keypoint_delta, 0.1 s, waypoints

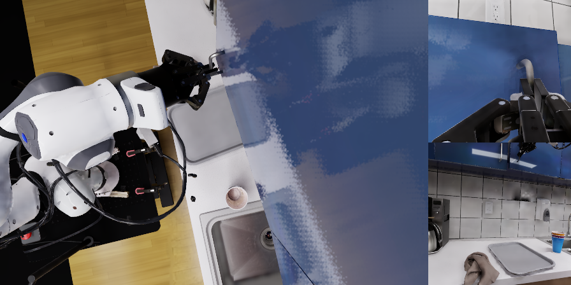R -8 522 185, 71 54 45, -54 1 84, 8. Camera 1362, 0 100 6, 100 0 0

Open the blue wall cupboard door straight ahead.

R442499468492502511500502497
